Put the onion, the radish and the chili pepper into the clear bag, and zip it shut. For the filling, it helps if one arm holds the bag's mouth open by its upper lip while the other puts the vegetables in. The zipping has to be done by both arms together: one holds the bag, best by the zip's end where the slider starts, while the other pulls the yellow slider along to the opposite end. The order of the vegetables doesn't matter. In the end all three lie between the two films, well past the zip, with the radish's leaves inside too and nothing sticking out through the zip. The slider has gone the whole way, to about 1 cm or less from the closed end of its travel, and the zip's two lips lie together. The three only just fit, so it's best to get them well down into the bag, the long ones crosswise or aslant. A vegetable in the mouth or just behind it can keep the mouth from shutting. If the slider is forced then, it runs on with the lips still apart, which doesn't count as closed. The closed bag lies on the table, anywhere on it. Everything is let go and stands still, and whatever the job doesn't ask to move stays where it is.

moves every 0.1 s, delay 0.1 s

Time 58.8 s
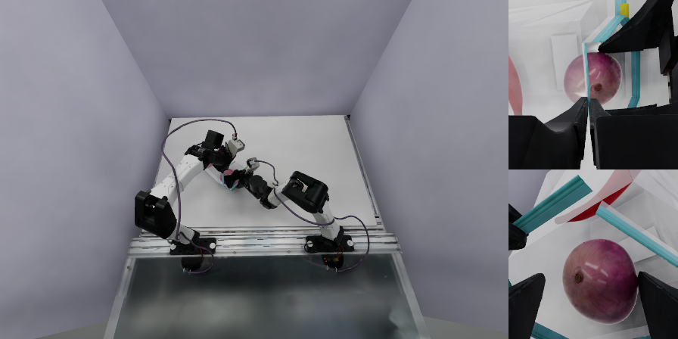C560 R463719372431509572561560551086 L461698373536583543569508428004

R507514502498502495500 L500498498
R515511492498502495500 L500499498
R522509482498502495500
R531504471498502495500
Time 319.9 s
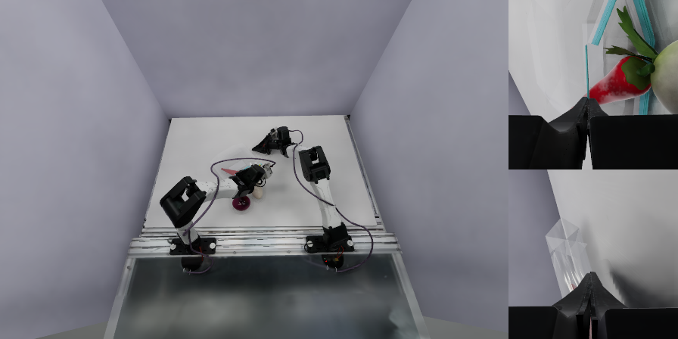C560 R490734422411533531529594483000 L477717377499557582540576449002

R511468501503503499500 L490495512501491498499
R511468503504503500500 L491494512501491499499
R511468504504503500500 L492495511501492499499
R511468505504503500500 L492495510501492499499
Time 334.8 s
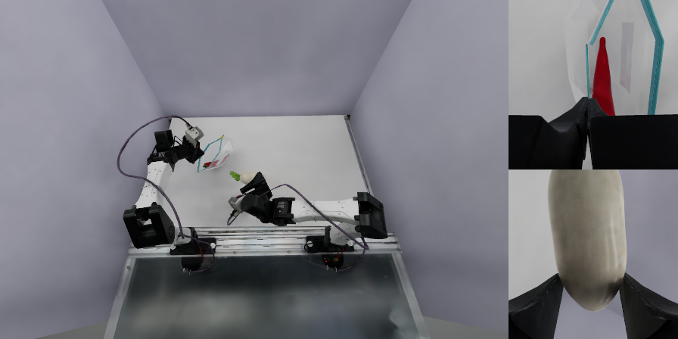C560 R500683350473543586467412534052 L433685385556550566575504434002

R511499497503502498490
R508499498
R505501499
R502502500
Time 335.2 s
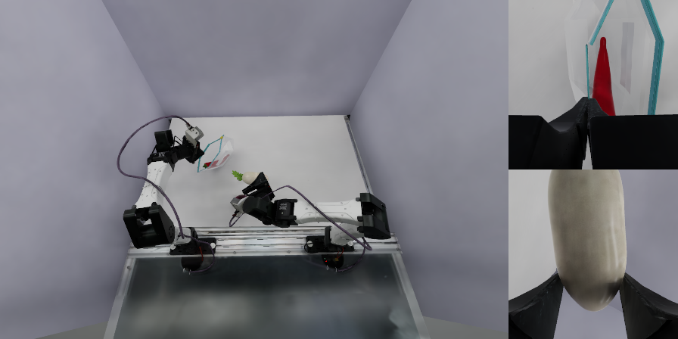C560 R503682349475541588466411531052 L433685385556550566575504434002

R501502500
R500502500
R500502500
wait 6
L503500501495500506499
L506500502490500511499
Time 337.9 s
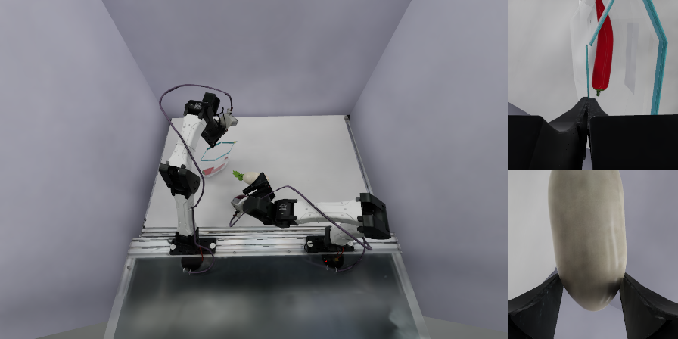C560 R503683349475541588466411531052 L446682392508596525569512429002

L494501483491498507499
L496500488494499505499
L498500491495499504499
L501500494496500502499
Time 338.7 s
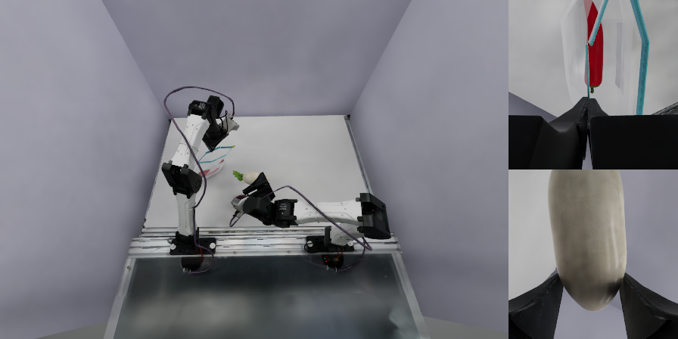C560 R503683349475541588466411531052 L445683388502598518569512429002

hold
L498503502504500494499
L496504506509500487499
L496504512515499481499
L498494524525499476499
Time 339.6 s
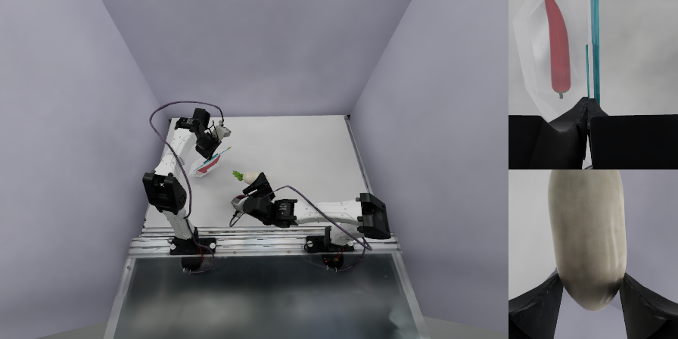C560 R503683349475541588466411531052 L442693381520594527574503433002

L531499514519503491499
L533499506516502493499
L535500500514502494499
L531502499514500496499
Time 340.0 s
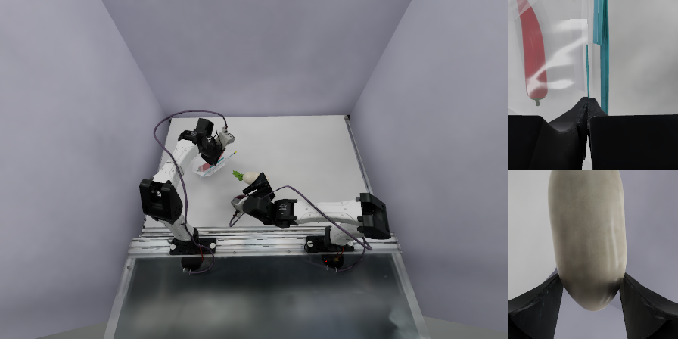C560 R503683349475541588466411531052 L448698378526591533572504431002

L520498506513498496499
L518497507512498497499
L517495509512497497499
L518496506512498497499
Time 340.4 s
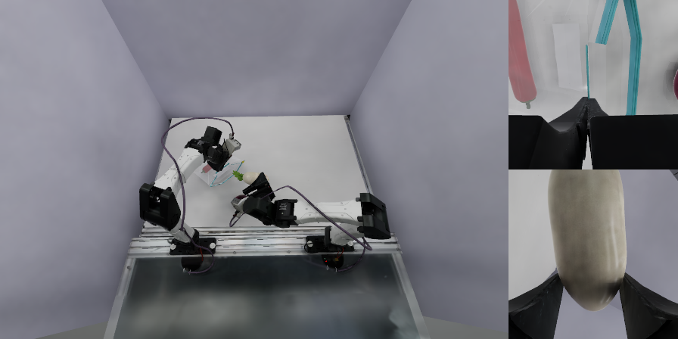C560 R503683349475541588466411531052 L454702373526590535572506430002

L515494507511499497499
L513490509511499496499
L512487511511498496499
L513487509510499496499
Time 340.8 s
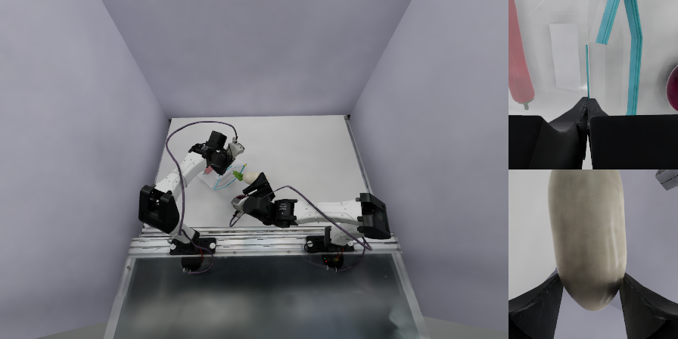C560 R503683349475541588466411531052 L457704371525590537572509431002

L514487507509499496499
L513488507509499496499
L513489507508499496499
L513489506508499495499
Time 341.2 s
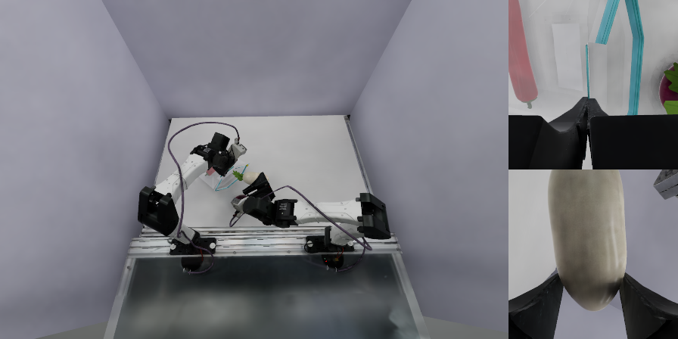C560 R503683349475541588466411531052 L460703369524589538572510431002

L511489509508499495499
L508489510508499495499
L507489512508499496499
L507489512508500496499
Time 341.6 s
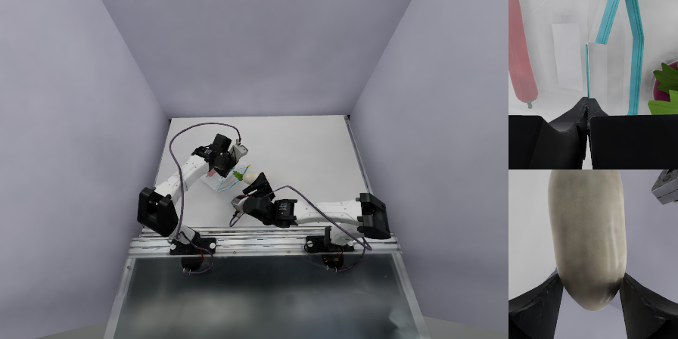C560 R503683349475541588466411531052 L461703368524589538572510431002

L507490512508500496499
L507490512508500496499
L506490512508500496499
L505492510506500496499
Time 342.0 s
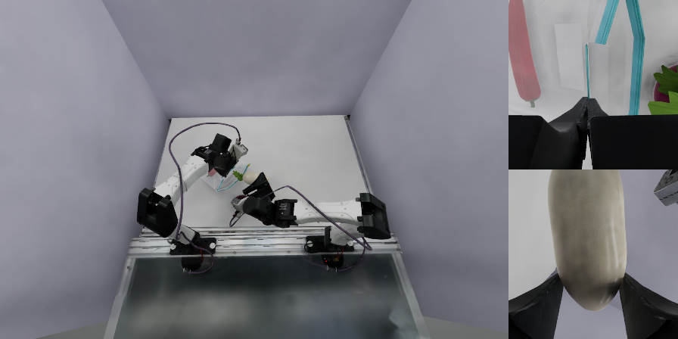C560 R503683349475541588466411531052 L461702369525588541572511432002

L504495507504500498499
L502499504
L501501502
hold
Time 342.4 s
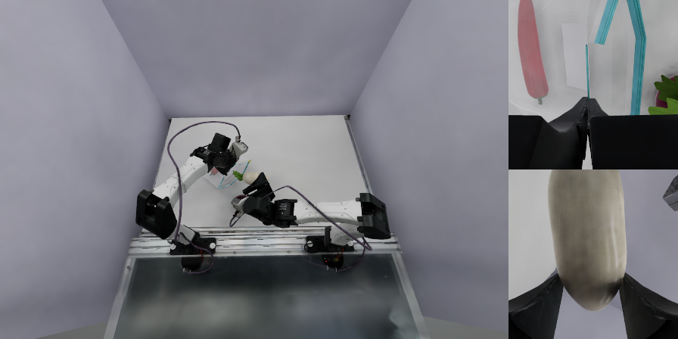C560 R503683349475541588466411531052 L462700371527585545573512432002

hold
L500502499
L500502499
L499502499
L500502499
L500502499
L500502499
L499502499
R500512499504500505490 L499502499
R501524499509500509490 L499502499
R500531499512500513490 L499502499
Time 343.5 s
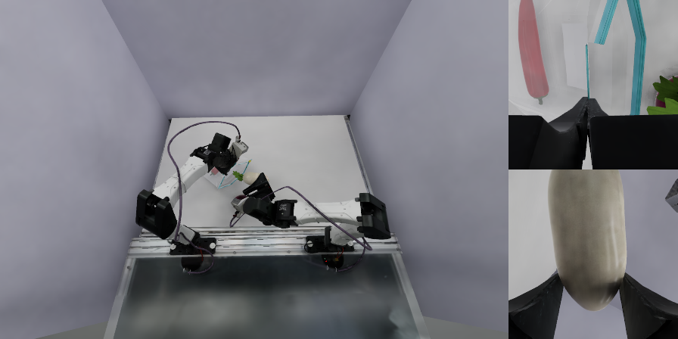C560 R504686349475540588466411531052 L463700371528585545573512432002

R496523500515501516490
R488508502514500517490
R487501504512500516490
R487496505510500513490
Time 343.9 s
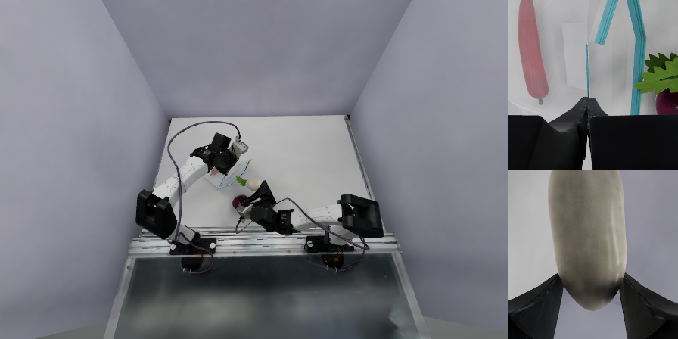C560 R505700349473532591470408523052 L463700371528585545573512432002

R488496506508500510490
R488492511501500502490
R488487515494500496490
R486481517488499492490
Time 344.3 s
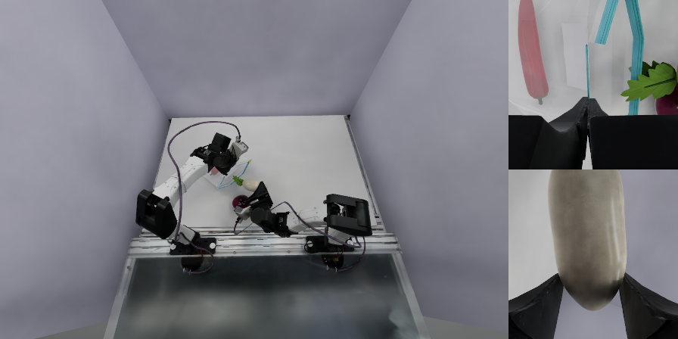C560 R502703350471527592474406520052 L463700371527585545573512432002

R481477516484499491490
R483479512482498491490
R486483510480498489490
R488490510481498490490
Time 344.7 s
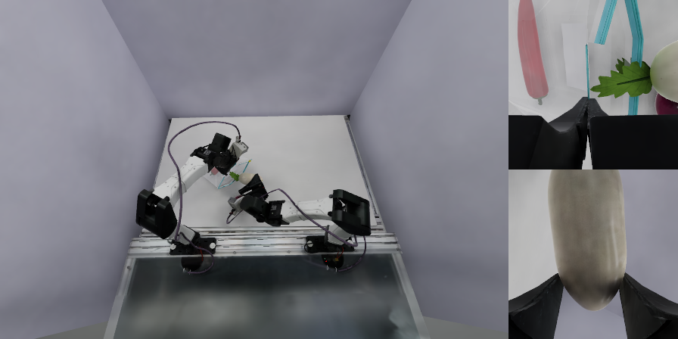C560 R497697356474540588467411531052 L462700371527585545573512432002

R488496511482498491490
R492503507487498493490
R491504505489498495490
R490501504491498498490
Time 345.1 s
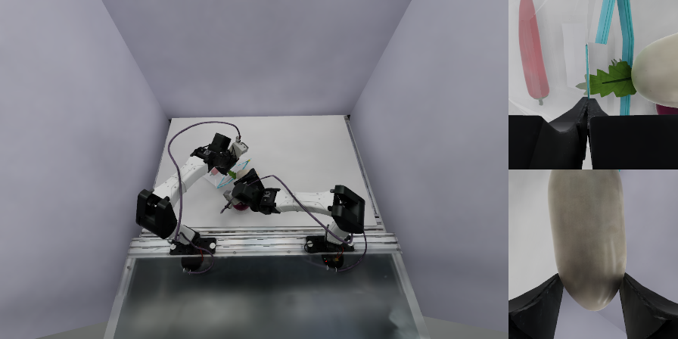C560 R494696361478555581460419544052 L462700371527585545573512432002

R486496506492499500490
R485494504494499503490
R485496502495498505490 L502498500
R485498500495498506490 L503498500
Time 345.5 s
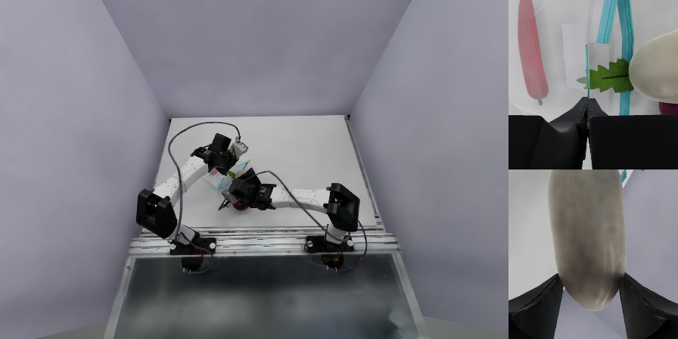C560 R492697362480560577458424549052 L462701371525586545573514433002

R483499500496498507490 L504497500
R480498501496497507490 L504497500500501497499
R481496502497498508490 L505497500500502497499
R482494502497497508490 L506497499500502497499
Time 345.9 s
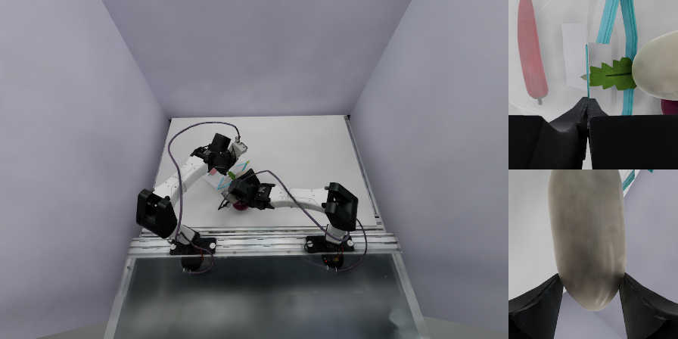C560 R492699362480562576457425550052 L461701371524586545574514434002

R483493501498498508490 L507497499500502497499
R483493501498497508490 L507497499500502497499
R483492501498497508490 L507497499500502497499
R483492501498498508490 L507497499500502497499
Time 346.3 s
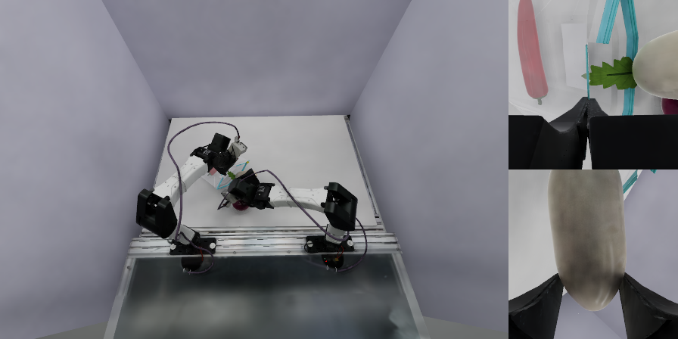C560 R492699362480563575458425551052 L460701371524586545574514434002

R484493500498498507490 L507497499500502497499
R486496499499498506490 L507497499500502497499
R490501498498497504490 L507497499500502497499
R491503498498497503490 L507497500500502497499
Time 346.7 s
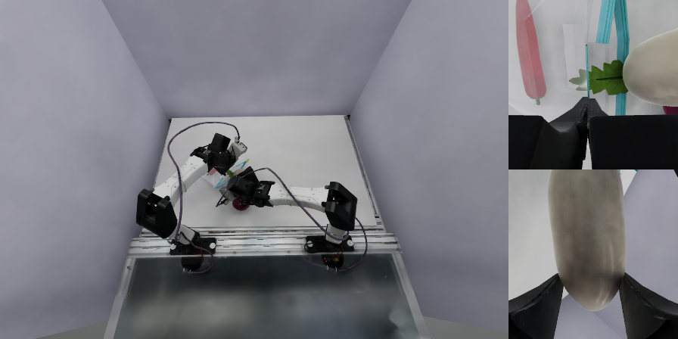C560 R490697363479562576461424551052 L460701371524586545573514433002

R491502498499497503490 L507497500500501497499
R491502498499498503490 L507497500501501496499
R492502498499498503490 L507497500501501496499
R492502498499498503490 L507497501501501496499
R492502498499498503490 L507497501501501497499
R492501498499498503490 L507497501501501497499
R492501498499498503490 L507497501501501497499
R492502498499498503490 L507497501501501497499
R492502498499498503490 L506497501501501497499
R492501498499498503490 L506497501501501497499
R498500496503497501490 L506497501501501497499
R504498494507496500490 L506497501501501497499
R509497492510496498490 L506497501501501497499
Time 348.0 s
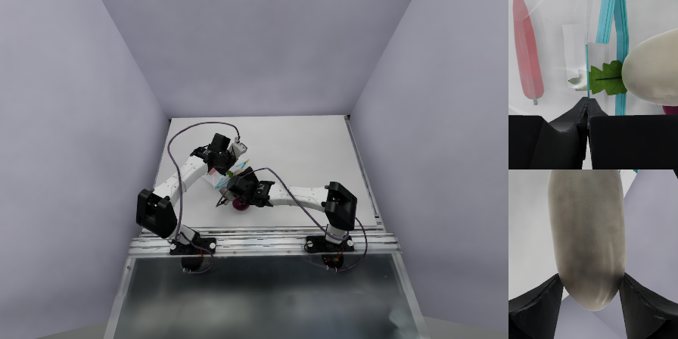C560 R490697363478562575460424551052 L460701371524586544573514433002

R514494490514495497490 L506497500500501497499
R513489489517495499490 L504498499
R512486490519495501490 L501498500
R510485491519496502490 L499498501
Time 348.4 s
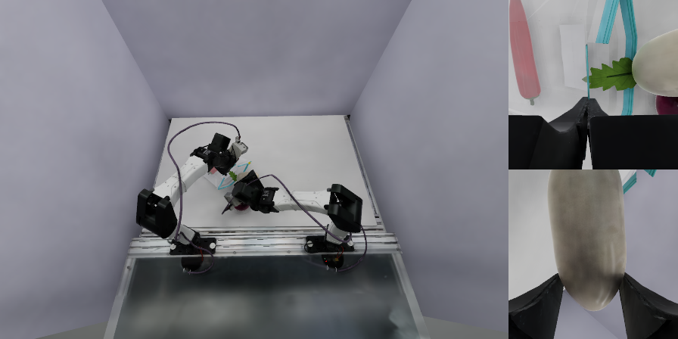C560 R494700360477557579456422544052 L463701370528586543572511431002

R506485494515498502490 L496499503501498502499
R506486494514498502490 L494499503502497503499
R508486494513498501490 L494499504502498503499
R511489491513498501490 L494499503502498503499
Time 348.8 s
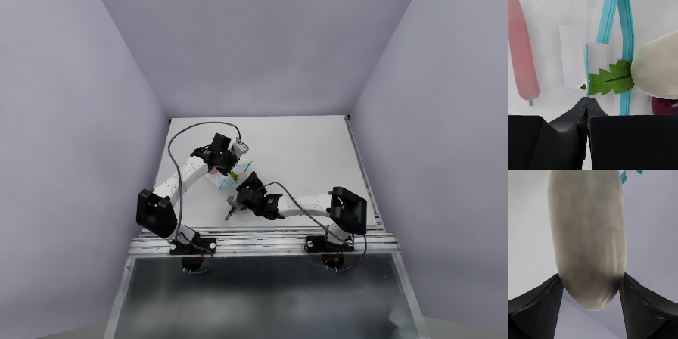C560 R495699359473547584457416534052 L463701370530585543572509431002

R511489490514498500490 L493499503502498503499
R511488491512498500490 L493499504502498503499
R510488493510499499490 L492499504502498503499
R510487495507500499490 L492499504502498503499
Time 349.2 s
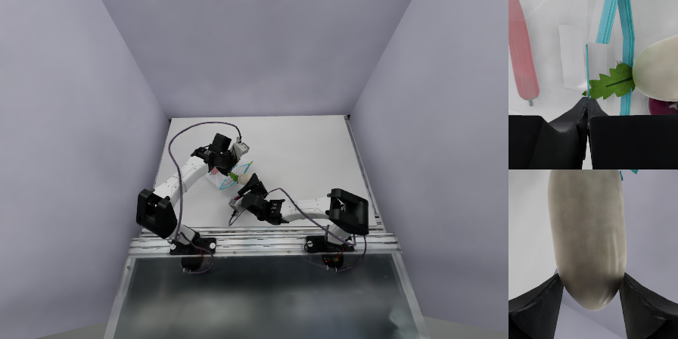C560 R495700358470540587458413525052 L464701370530585542572509431002

R510487495506501498490 L492499504502498503499
R510488495505501498490 L492500503502498503499
R511489495505501498490 L492501502501499503499
R512490495504501497490 L492502501501499503499
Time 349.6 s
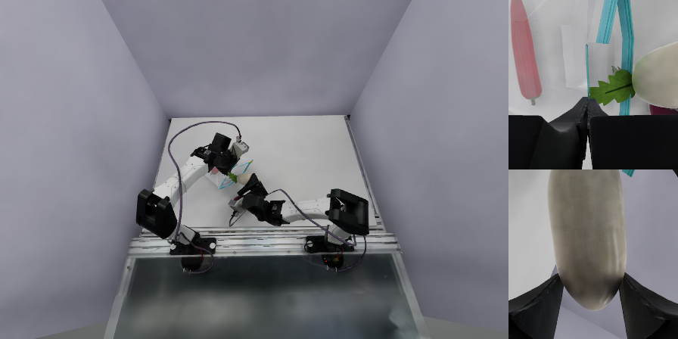C560 R495699357468538587459412523052 L464700370530585544572510432002

R512492497504502497490 L492503501500499504499
R512495500503503496490 L493504500499499504499
R510500501502504496490 L493504500499499504499
R509502501501504496490 L494504500499499503499
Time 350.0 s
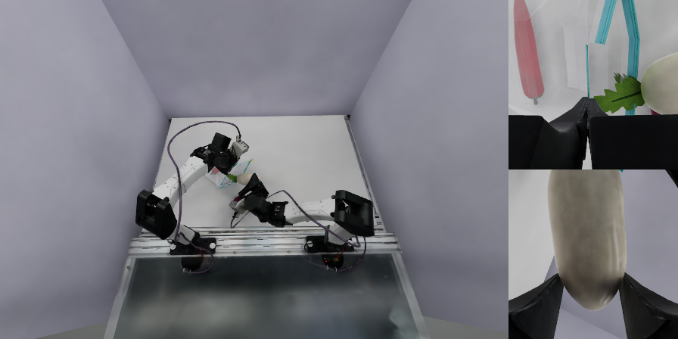C560 R496696356466535587459411520052 L464700371530584545572510432002

R506502501500503497490 L495504499499499503499
R504503501 L496504498
R502503500 L497504498
R501502500 L498504498
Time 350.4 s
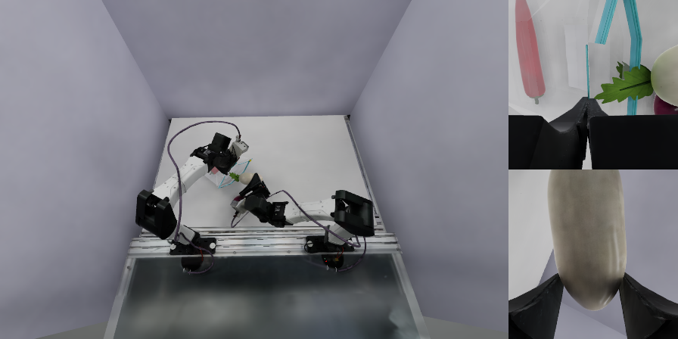C560 R497696356470535589457412520052 L463700371528584546573512433002

L499504497
L499504497
L499503498
L499503499
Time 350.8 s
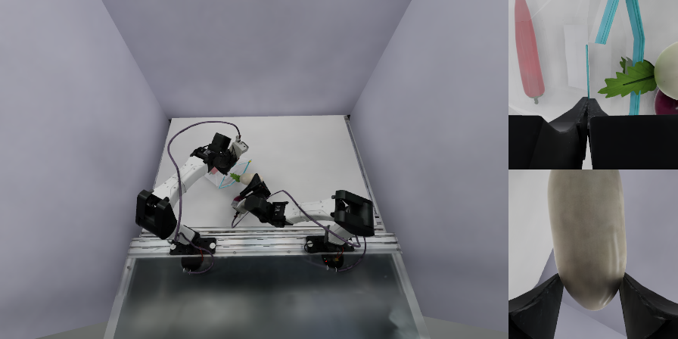C560 R498697356471536589455413521052 L463700371528585545573512433002

R498499500 L500503499
R498499500 L501503499
R498499501 L501502499
R498499501 L500502499
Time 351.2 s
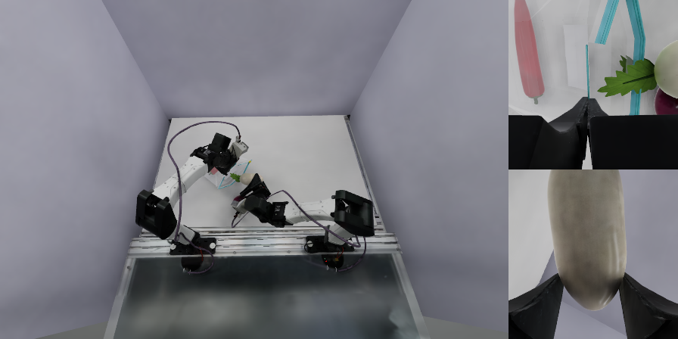C560 R498697356471536589456413521052 L463700371528585545573512432002

R498499500 L500502500
R498499500 L500502500
R498499500 L501502499
R498499501
R498499500
R498499500
R503495495503499502490
R509492489506498503490
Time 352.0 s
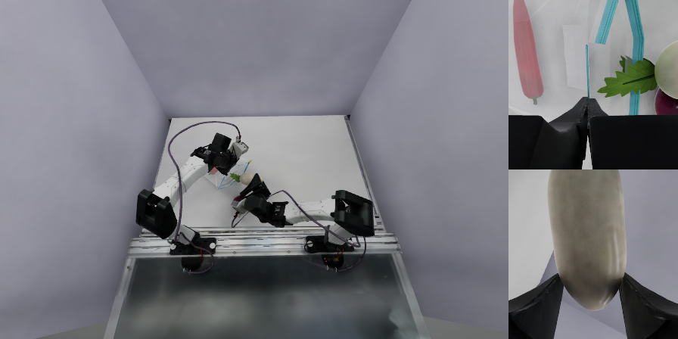C560 R498697356471536589456413521052 L463700371527585545573512432002

R514490484508497503490
R520488480510498503490
R520483483513498503490
R520480485516499504490
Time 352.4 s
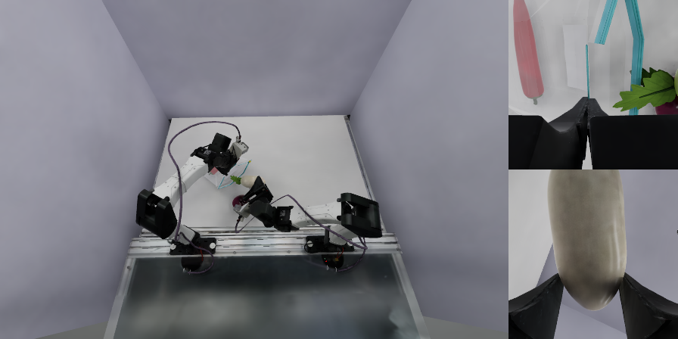C560 R500695351466530589459410515052 L463700371527585545573512432002

R516481491517499504490
R511480497518499504490
R502485505515500505490
R496494510512500504490
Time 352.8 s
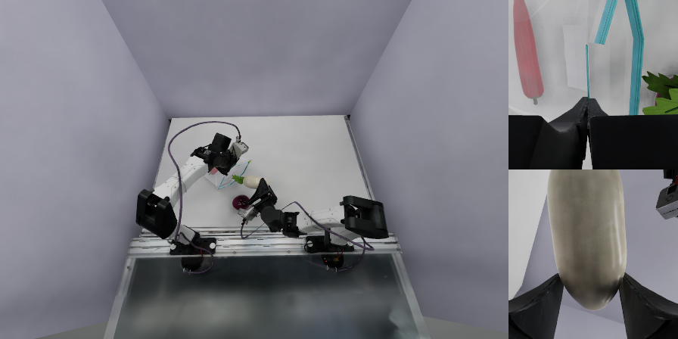C560 R503690349462516591464407501051 L463700371527585545573512432002

R494507513508501501490
R497513513505500499490
R498512510503499499490
R499508506
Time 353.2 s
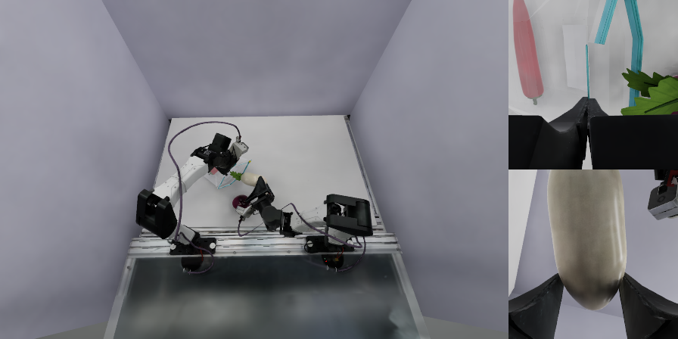C560 R501691351463509593466406495051 L463700370527585545573512432002

R498509504
R498511504501498497490
R498514505500499496490
R498515506500499496490
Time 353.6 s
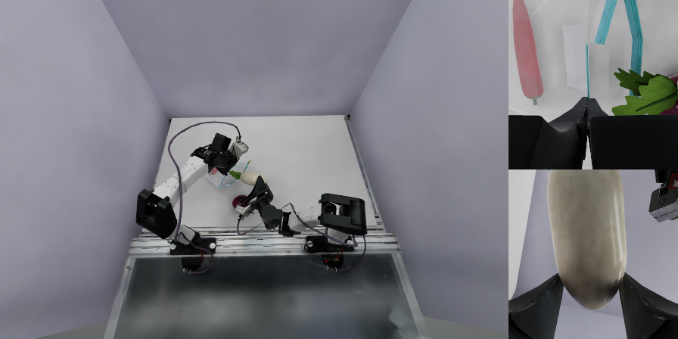C560 R500692352463508592467406494051 L463700370527585545573512432002

R498514506500499497490
R498511505
R498507504
R498504503
